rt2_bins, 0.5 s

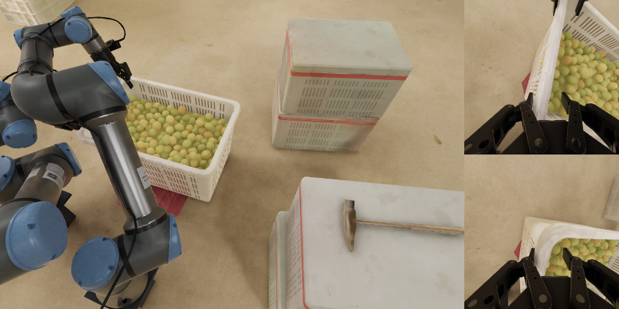R 533 288 279, 4 -43 -90, 46 -79 40, 56. L 309 228 282, 50 -13 -85, 47 -79 40, 56. Camera 42 -585 1073, 48 32 -82, 56 -83 0

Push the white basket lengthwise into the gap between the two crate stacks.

0 126 127 128 127 127 128 91 129 126 128 128 126 128 91
